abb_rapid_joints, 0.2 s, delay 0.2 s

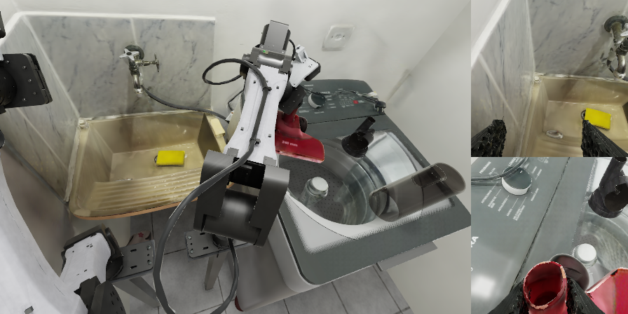R joints -28 66 71 -49 36 26, 218 -375 488, 24 -79 -56, -95 -31 3, 28. L joints 19 47 84 -66 13 7, 209 181 581, 88 8 -47, 9 -100 0, 54. Camera -185 -32 820, 57 -29 -77, -29 -95 14
T_ROB_R: MoveAbsJ [-28.4,65.7,71.4,-49.1,35.7,26.5], vmax, fine, tool0;
T_ROB_R: g_MoveTo 28.1;
T_ROB_L: MoveAbsJ [19.3,46.8,84.0,-65.9,12.8,6.7], vmax, fine, tool0;
T_ROB_L: g_MoveTo 54.1;

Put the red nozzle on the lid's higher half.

T_ROB_R: MoveAbsJ [-38.0,69.0,66.6,-38.2,38.2,24.7], vmax, fine, tool0;
T_ROB_R: g_MoveTo 0.0;
T_ROB_L: g_MoveTo 55.1;
